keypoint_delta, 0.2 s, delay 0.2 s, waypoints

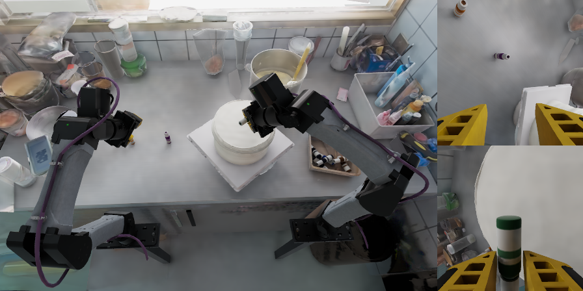R 97 592 462, -33 77 54, 46 63 -62, 19. L -269 620 440, 19 80 57, 54 -57 62, 40. Camera 882, 0 85 52, 100 0 0

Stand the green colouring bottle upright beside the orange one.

R382517491446442503422434528 L550494451534408535588436556
